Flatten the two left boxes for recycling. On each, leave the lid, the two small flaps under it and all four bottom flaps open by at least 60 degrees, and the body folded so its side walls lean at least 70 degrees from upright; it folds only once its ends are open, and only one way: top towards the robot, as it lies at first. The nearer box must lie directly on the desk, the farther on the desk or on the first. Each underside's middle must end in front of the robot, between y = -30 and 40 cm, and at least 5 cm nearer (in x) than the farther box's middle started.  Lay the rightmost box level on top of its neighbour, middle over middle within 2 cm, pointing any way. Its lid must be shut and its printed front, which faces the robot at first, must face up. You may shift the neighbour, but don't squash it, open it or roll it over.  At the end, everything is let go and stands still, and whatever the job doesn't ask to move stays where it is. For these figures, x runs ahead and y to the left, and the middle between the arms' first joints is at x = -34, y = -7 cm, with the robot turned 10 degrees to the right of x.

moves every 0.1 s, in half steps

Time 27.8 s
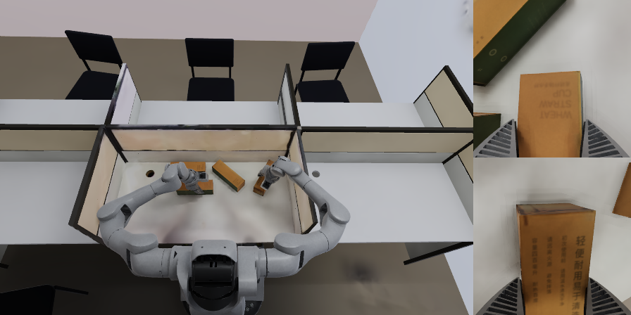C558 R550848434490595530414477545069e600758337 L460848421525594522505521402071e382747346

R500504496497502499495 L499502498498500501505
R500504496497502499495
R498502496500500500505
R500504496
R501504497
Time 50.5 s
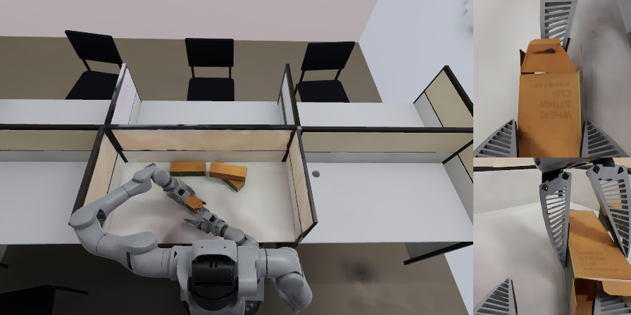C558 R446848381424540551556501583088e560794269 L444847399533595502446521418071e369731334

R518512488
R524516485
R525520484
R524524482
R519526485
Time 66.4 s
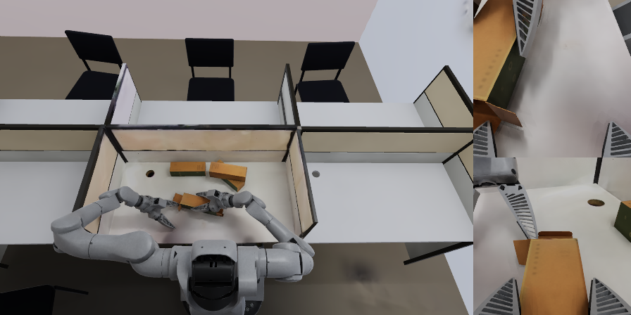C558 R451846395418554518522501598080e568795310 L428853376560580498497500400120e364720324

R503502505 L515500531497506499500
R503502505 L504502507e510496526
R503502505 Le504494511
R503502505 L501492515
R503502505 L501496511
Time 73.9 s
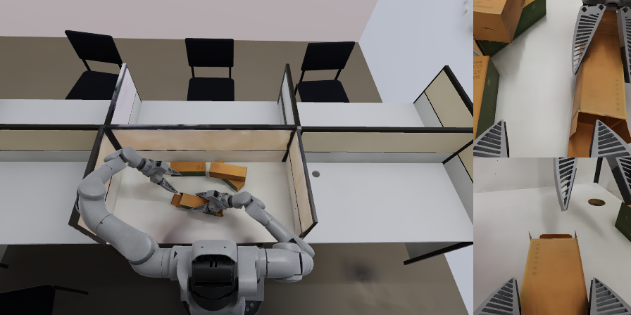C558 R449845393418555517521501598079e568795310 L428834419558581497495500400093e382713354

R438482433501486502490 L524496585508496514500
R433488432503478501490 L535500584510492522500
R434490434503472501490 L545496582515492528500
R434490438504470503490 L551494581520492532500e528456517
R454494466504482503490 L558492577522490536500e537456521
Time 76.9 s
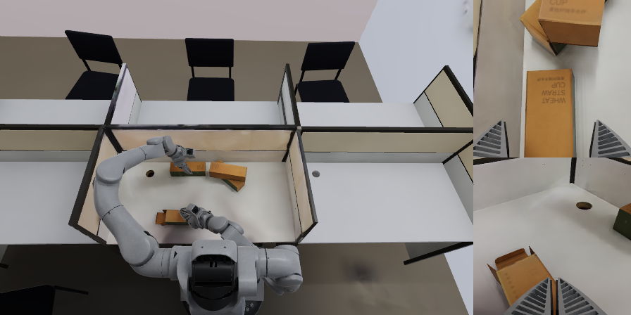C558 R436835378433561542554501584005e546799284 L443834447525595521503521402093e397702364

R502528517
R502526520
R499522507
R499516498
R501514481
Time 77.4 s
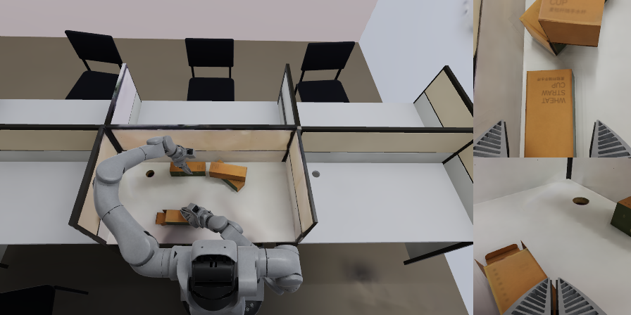C558 R436839380434561543555500584005e547798284 L443834447525595521503521402093e397702364

R501516465
R500514454
R501514456
R502522453
R503530451
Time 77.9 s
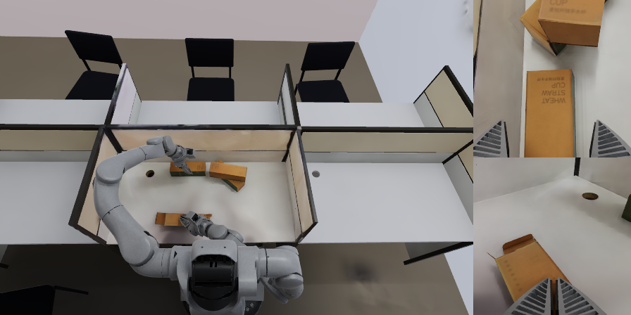C558 R436841371433560543555501584005e549797277 L443834447525595521503521402093e397702364

R505540456
R507548462
R506550474
R503546480
R503536489
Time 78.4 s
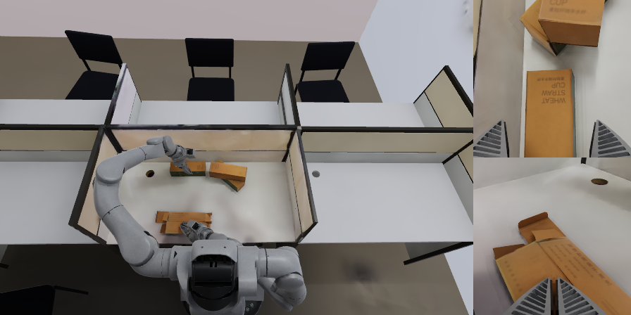C558 R436851364433561543555501584005e553795270 L443834447525595521503521402093e397702364

R502526492
R503518496
R504514498
R503466514499500498540
R504418532499500498540
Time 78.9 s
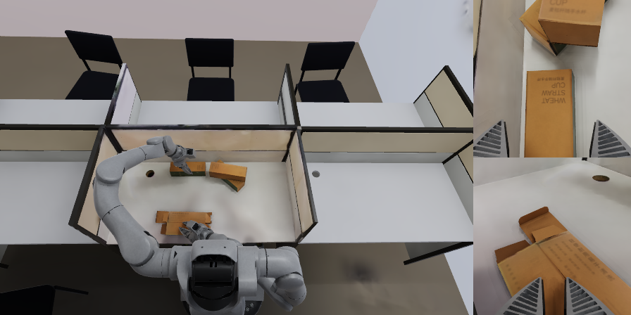C558 R436849364433562542554502584032e554795271 L443834447525595521503521402093e397702364

R531416565506500506525
R561444585510500510507
R578474583512498514500
R580486579511498517500
R550504537507498508500
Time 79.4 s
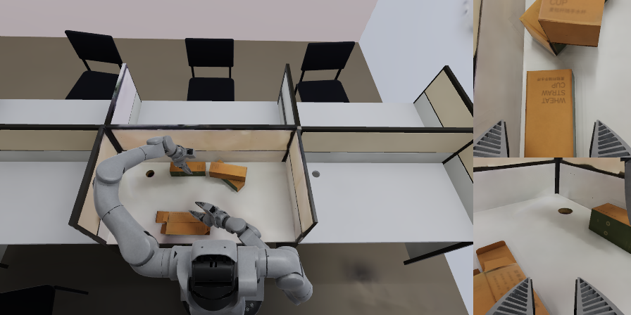C558 R452837385427550547555500584047e562796276 L443834447525595521503521402093e397702364

R514510501
R498506492
R499506494
R499506494
R497504495
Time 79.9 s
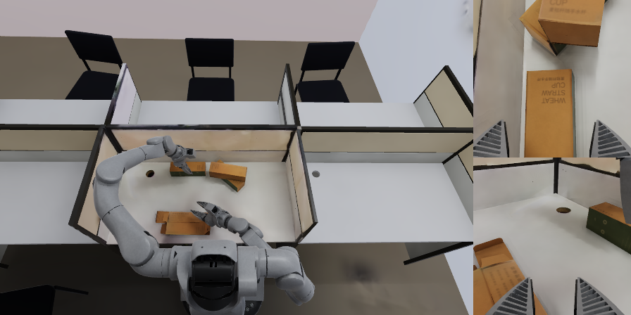C558 R453838384427550547554500584047e564795276 L443834447525595521503521402093e397703364

R498502496
hold
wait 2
L514538513500500500495
L530576525499498498495
L525578512497500499494
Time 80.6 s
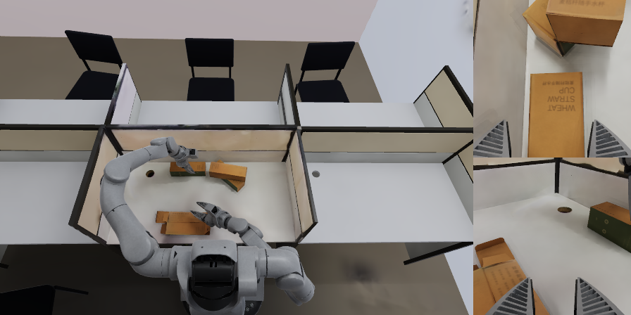C558 R452838384427550547554500584047e564795276 L446842451525594521504521402088e401708367

L510560497
L504532498500500500491
L502516499500500500492
L503504501500500500489
L503502501500500500489
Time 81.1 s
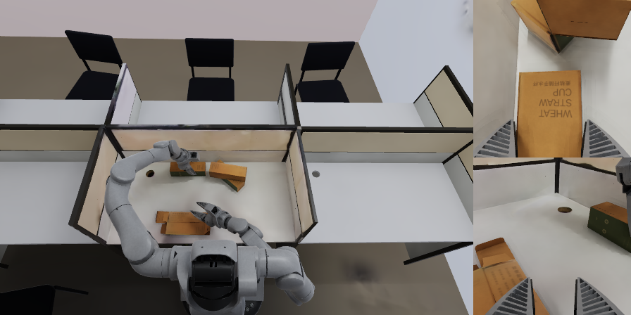C558 R452838384427550547554500584047e564795276 L447848450525595520504520402073e404713369

L500502500500500500489
L500502500500500500489
L500502500500500500495
L499502498500500500495
L499502498500500500495
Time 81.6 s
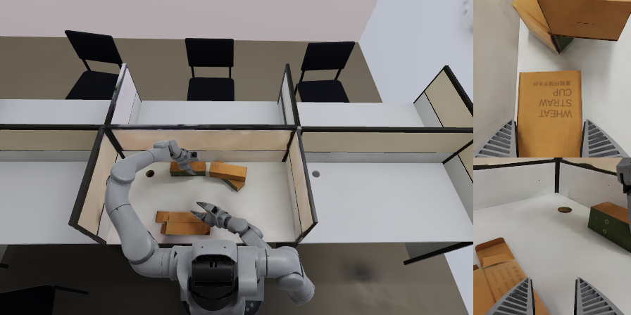C558 R453838384427550547554500584047e564795276 L447848451526594520504520402072e403712369

L499502498500500500505
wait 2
R510516522502500504500 L497488465501504502500
R521534543504498507500 L493476433501508502500
R528542555505498509500 L489478417500524500500
R527540558507498508500 L487484423502540499500
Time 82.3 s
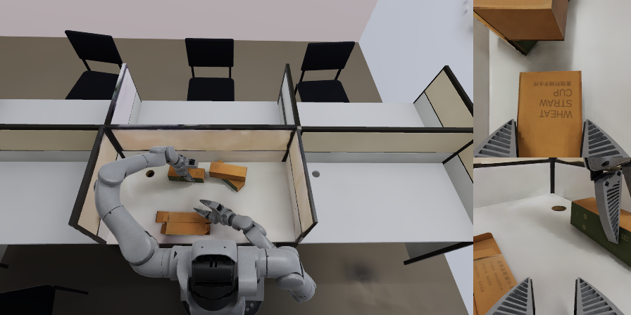C558 R456844390424546546553501585047e565795279 L446846439526595518495520402072e396708365

R527538558507498508500 L494490426499548498500
R528538560507496508500 L497490436501550497500e466502475
R518520540505498504500 L497494440502550499500e472508481
R508500523 L495500437499550498500
R500492509 L497502458497530499500
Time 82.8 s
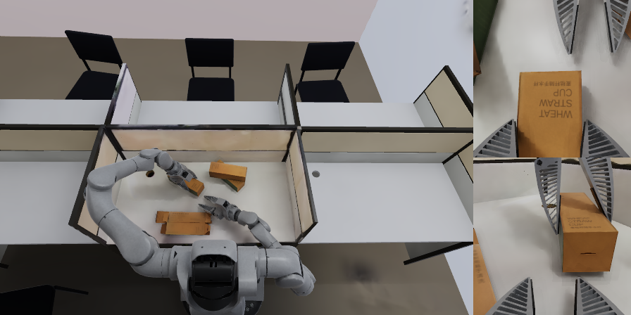C558 R460852399422541546551501586047e565796285 L445845421533594504452521415072e389707360

R499494507 L496506480498508501500
R499494507 L495508491
R498494505 L496508497
R500496504 L496506502
R501498502 L496506502
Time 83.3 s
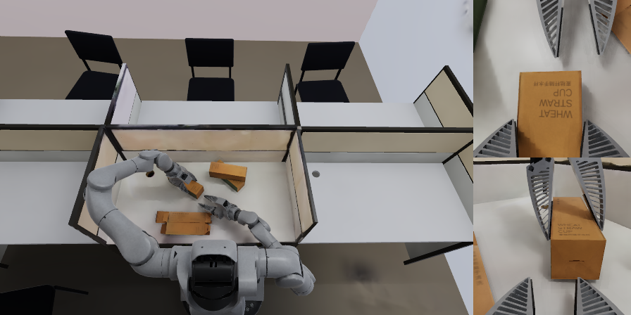C558 R460852400422541546551501586047e565796285 L445846419533594503450520416072e389708359

L497504504
L497502504
hold
hold
R483508511
R466514521
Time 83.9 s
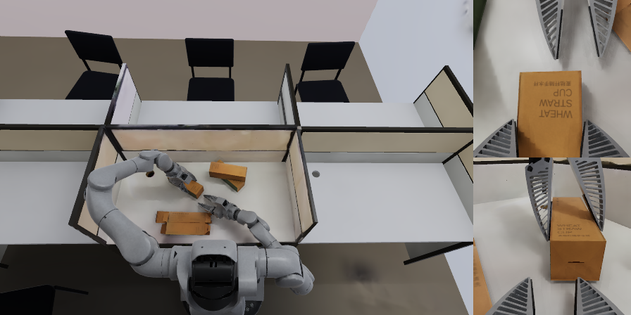C558 R459853401421541546551501586047e564797286 L444847419532595503450520416072e389708360

R468510520
R479504516
R489502508
R491500505
R495500503
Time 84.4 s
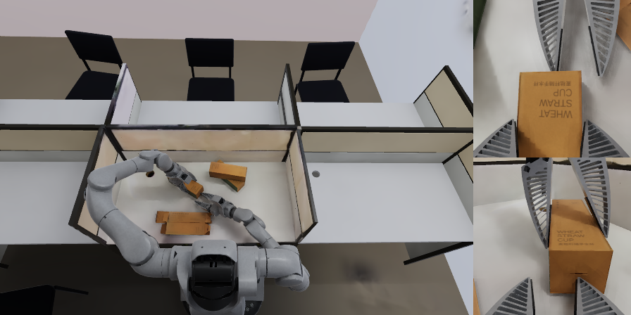C558 R454853404421540547551501586047e560798290 L444847419532595503450520416072e389708360

R496500500
R496498500
R496496500
R496492500
R496490500
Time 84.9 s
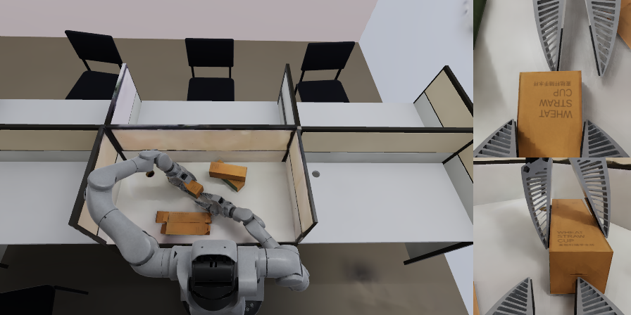C558 R454852404422541547552501586047e560798290 L444847419532595504450520416072e389708360

R496490500
R497490499
R504492498
R507492496
R513496491
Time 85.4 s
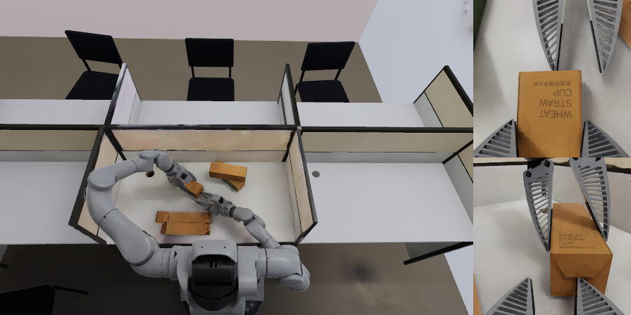C558 R455851404422541547551501586047e561798289 L444847420532595504450520416072e389708360

R518496488 L503502496
R510512492 L503502496
R498530496 L501502497
R487524501 L501500497
R482506508
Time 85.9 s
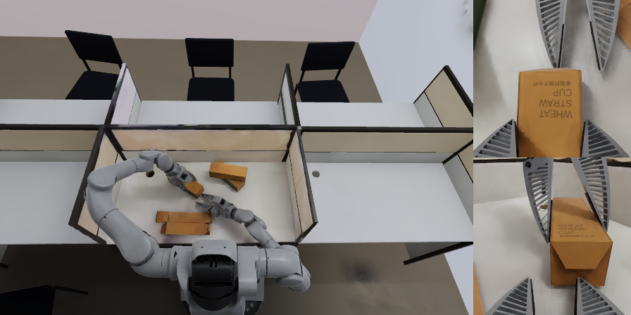C558 R456854403421541547551501586047e561798289 L444847419532595504450520416072e389708360

R488486507
R496478502
R509478495
R518484490
R518482488
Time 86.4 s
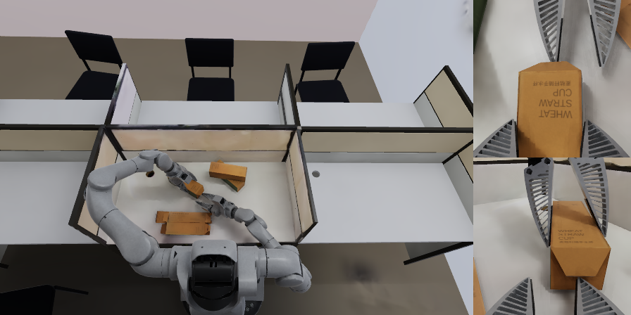C558 R457851403422542546551501586047e562797288 L444847420532595504450520416072e389708360

R517478486
R514472488
R509468491
R510478490
R512490489
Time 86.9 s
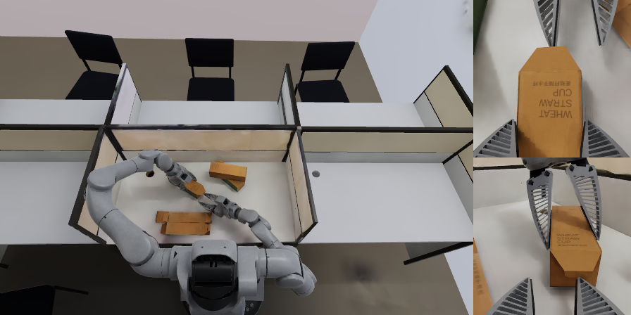C558 R461846400422541547552501586047e566796285 L444847420532595504450520416072e389708360

R505514493
R497538495
R495530496
R497510499
hold
